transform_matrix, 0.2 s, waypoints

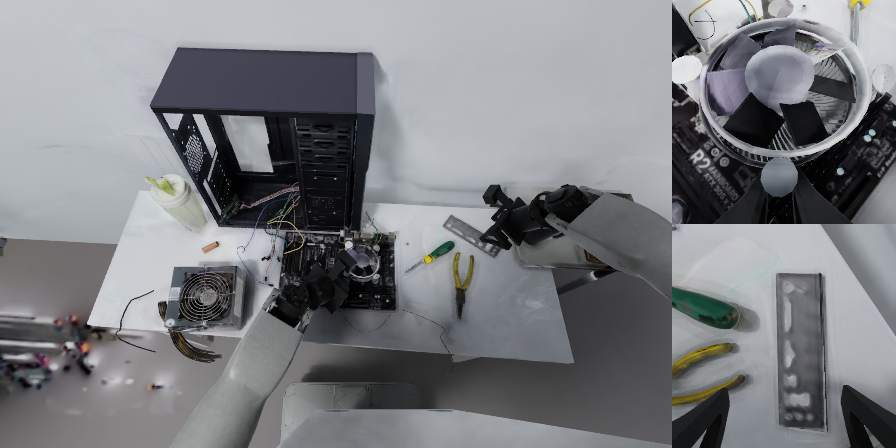R 531 -338 97, 21 32 -92, 79 -62 -3, 70. L 407 38 66, 48 -53 -70, -74 -68 1, 15. Base. Head 0 64. Camera 160 62 864, 45 0 -89, 0 -100 0
right matrix: 0.577 0.788 0.214 0.531 0.720 -0.615 0.322 -0.338 0.385 -0.032 -0.922 0.097; gripper: 0.070
left matrix: 0.479 -0.737 0.476 0.407 -0.511 -0.675 -0.532 0.038 0.714 0.012 -0.700 0.066; gripper: 0.015
base: 0.000 0.000 0.000
head: 0.000 1.110

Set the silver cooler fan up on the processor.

right matrix: 0.564 0.799 0.211 0.531 0.738 -0.602 0.306 -0.340 0.371 -0.017 -0.928 0.091; gripper: 0.072
left matrix: 0.483 -0.736 0.474 0.405 -0.517 -0.677 -0.524 0.037 0.707 0.008 -0.708 0.060; gripper: 0.000
